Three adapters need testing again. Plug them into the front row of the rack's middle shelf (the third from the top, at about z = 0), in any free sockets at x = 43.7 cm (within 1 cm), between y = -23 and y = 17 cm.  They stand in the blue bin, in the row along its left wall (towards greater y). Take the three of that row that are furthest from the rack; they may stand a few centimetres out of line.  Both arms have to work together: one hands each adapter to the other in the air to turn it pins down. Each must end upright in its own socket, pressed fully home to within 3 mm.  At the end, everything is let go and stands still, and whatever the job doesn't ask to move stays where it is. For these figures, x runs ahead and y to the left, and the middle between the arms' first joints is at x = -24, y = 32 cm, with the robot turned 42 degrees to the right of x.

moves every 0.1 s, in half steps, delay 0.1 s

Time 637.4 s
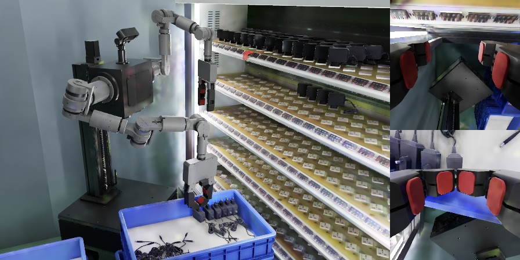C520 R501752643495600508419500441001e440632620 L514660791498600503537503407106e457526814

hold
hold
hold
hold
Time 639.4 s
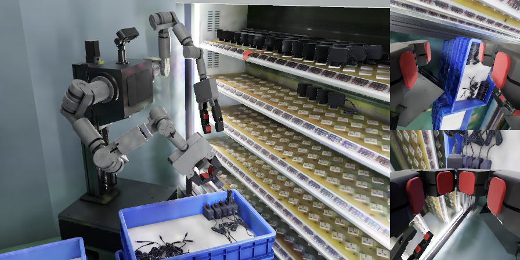C520 R518698628546571554427564477001e406650569 L524677722520591464546459421106e461528791

R527444475539510473499 L512508387478492493500
R526444478539510473499 L511502385478494493500
R527442480539510473499 L509500386478494491500
R525448482536506476499 L509498386478492491500
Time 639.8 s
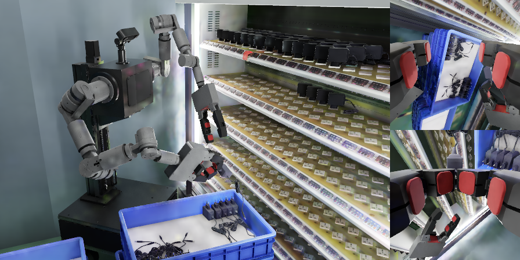C520 R524685622563542566442581503001e393660570 L526678698528583451547444432106e463532780

R522454485533504479499 L507494387476492494500
R517462489526504484499 L505490385475494494500
R514468491520504486499 L505486385474494493500
R509480495514502491499 L504480388474492493500
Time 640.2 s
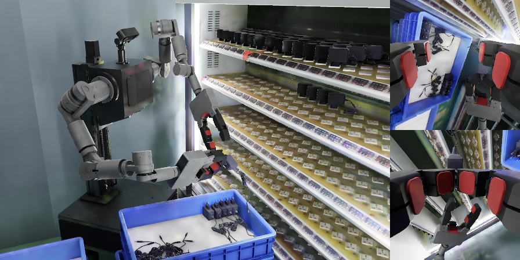C520 R529676619569518570455586523001e391664574 L528676672535571438546430446106e466538769

R506488498509500495499 L503480392475490494500
R503494501 L501482404476494494500
L499482415477496496500e561556482
L497484433482496498500
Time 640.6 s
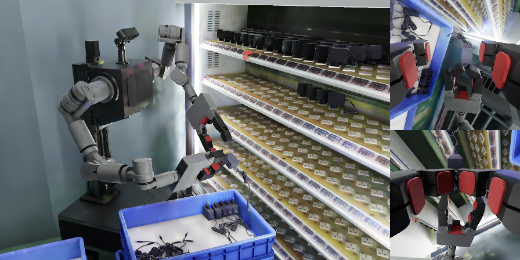C520 R529675618570512570457586529001e392665575 L528671650541556428545419462106e477548763

L495488446487496498500
L500490464490498497500e540536498
L499496481e539530509
L499500492
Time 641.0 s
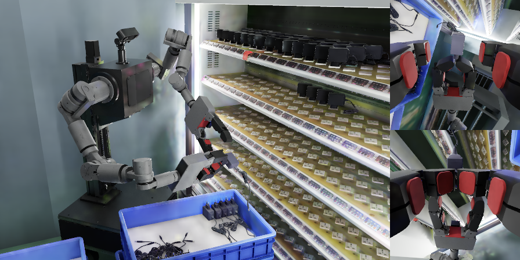C520 R529675618570512570457586529001e392665575 L527669639543549424543415470106e485556761

hold
hold
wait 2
L509504490497506499500
L520506480496512499500
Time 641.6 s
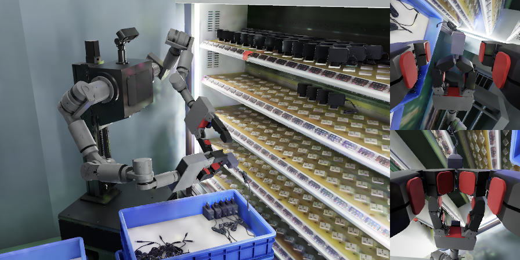C520 R529675618570512570457586529001e392665575 L527669638543548423543415470106e488559762

L524514468496514501500e558548530
L528520460498512501500e552556519
L518520468498506501460
L510516475500500500460
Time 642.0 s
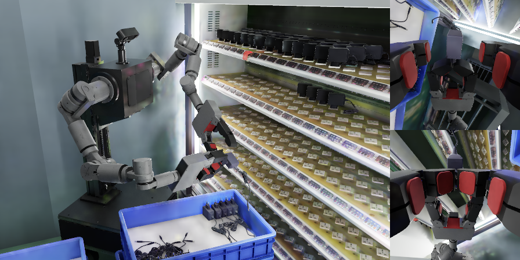C520 R529675618570512570457586529001e392665575 L533671631536546419541414469083e498567766

L507510485500500500460
L503506490500500500460e515520507
L501502496500500500472e517518511
L502502499501500502493
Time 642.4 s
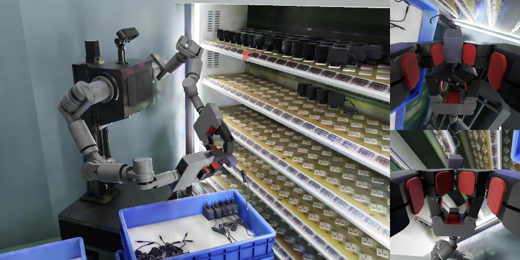C520 R529674619570511571458586528001e392665576 L534673628536546419540414469013e499571765

L503502497
L502502495
L502502495e513518506
L502502495e516520509
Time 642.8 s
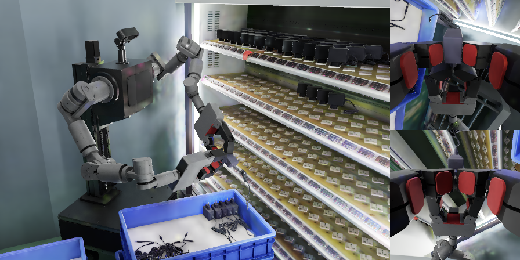C520 R529674619570511571457586529001e392665576 L534673627535546419540414468010e500572766

R498500501500500500540 L501504497
R497500499500500500540 L501504497
R494498496500500500540
R491498493500500500540
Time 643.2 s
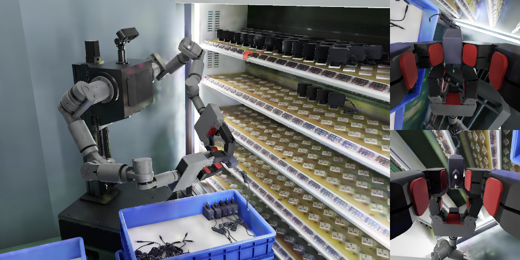C520 R529675618570511570458586529049e392665575 L535674627536547419541414469010e502575767

R483498483500500500540 Le509512507
R477498477501500502529 Le512514509
R473496472500500500516
R470494470
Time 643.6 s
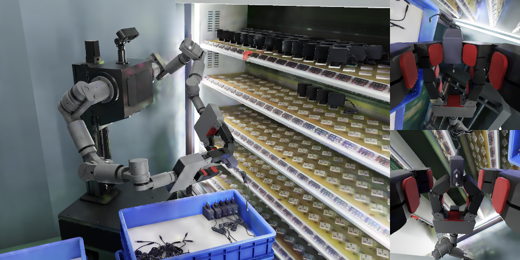C520 R526674614570511570457586529105e390664573 L534674627535547419541414469010e503576767

R477496477
R481498483
R490500491
R497500497
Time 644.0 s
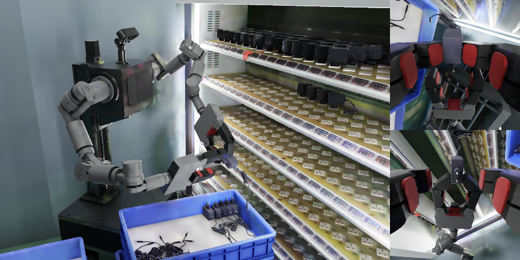C520 R521673610570511570458586529106e387664571 L535674627535547419541414468010e503576767

hold
hold
L507496506502500493497
L510492511505500485497
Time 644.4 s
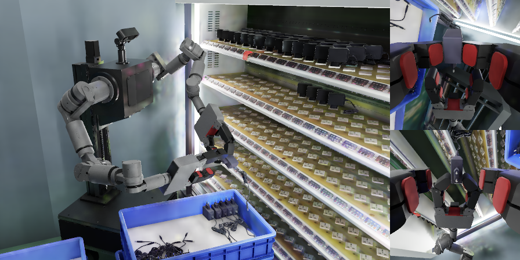C520 R521673610570511570458586529106e387664571 L535674627535547419541414468010e503576768

L520486518510500475497
L525482523512502468497e482482485
L532480529517502460497e477480483
L536476534520500456497
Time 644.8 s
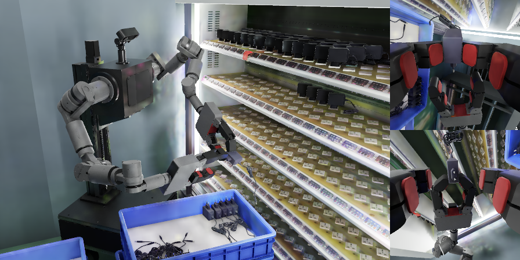C520 R521673610570511570458586529106e387664571 L540671631545545422522410461010e499572764

L536474534523500458497
L536474534525500457497
R498510507495500504500 L536476536525498457497e488500485
R495520515488500509500 L536476536527498458497e509516497
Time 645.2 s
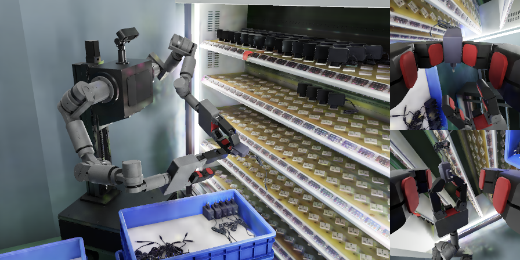C520 R521673610570512570457586528106e387664571 L548666638559540430492416446010e491567758

R494534525480500516500 L537478538529498462497
R493548532473500520500 L536478536529498462497
R488558538466500523500 L536476534531498463497e516528496
R489564545461498527500 L536478536532496465497e518534496
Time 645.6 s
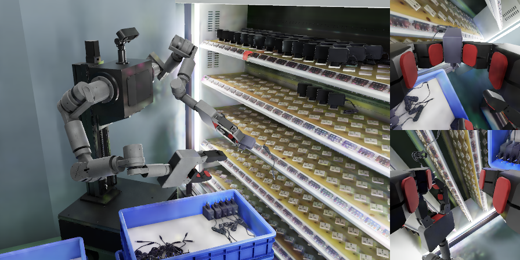C520 R519681616567532567446583514106e385663569 L556661646571535439470436429010e492570757

R489566545461498527500 L539478537532494465497
R488566543461498527500 L536478536534494466497
R489564545462496529500 L539480537537494467497
R491564544462496529500 L542482538537494467497
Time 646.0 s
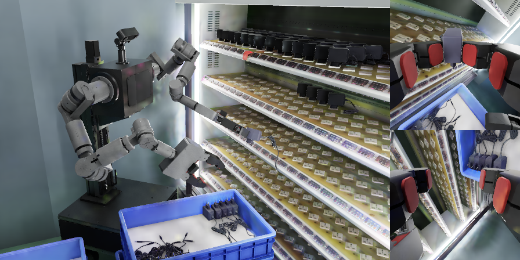C520 R516696626555563554429570491106e393657568 L564655654581529450460466415009e494576755

R491562546463494526500 L554484542536492470497
R491560546463494528500 L561486544537492472497
R491560546462494529500 L580502545527494481497
R490560548463494528500 L599518543516496490497
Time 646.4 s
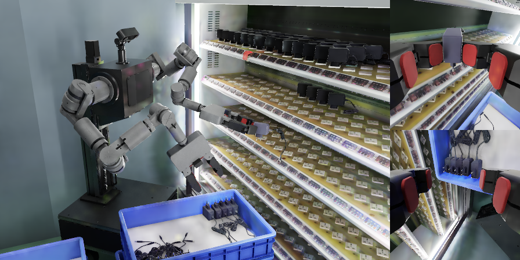C520 R513710637537586536417548471106e415647576 L576653662589523460460498409009e497584755

R491552546469494526500 L593528534507498495497
R492546541472494523500 L582530527e538536539
R493538532477496519500e556466601 L564528519e537538538
R495530527483496517500e541472594 L552524513
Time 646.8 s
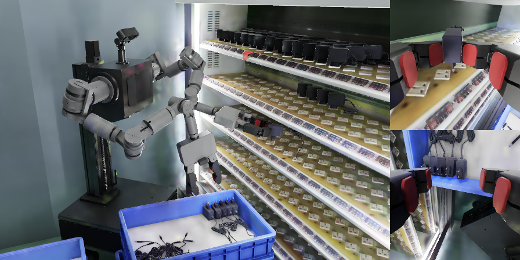C520 R511722645518597516412523460106e434637595 L595658669590521463461504408009e502589761

R498518518489496510500 L533516509
R498508513493498505500 L519508506
R500504506 L509504501e511512513
Le508510510
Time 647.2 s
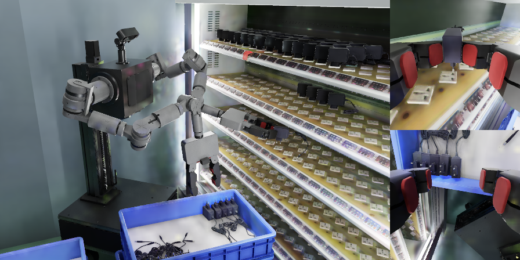C520 R510725649511599508411514456106e439633607 L602661671590521463461504408009e505593764

hold
hold
hold
L501504502
L501510502
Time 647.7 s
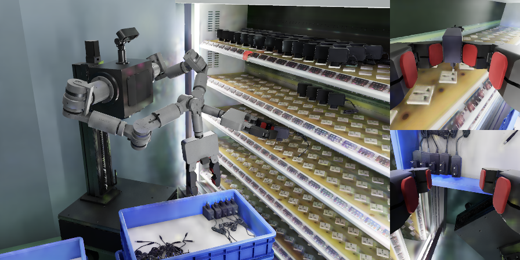C520 R510725649511599508411513456106e440632608 L602661671590521463461505408009e506594765

L501516502
L501518502499500503497
L499516503
L498512501e504518505
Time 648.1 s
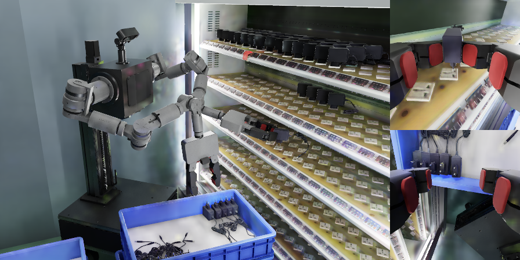C520 R510725649511599508411513456106e440632608 L602664671590522463461504408009e506596765

L500508500500498500497e504518505
L501504502
hold
hold
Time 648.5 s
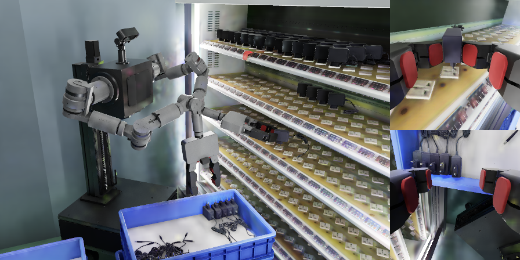C520 R510725649511599508411513456106e440632608 L602665672591522464462504408009e507598766

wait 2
L499502498
L497506499
L497508499
L497510499
L500512500
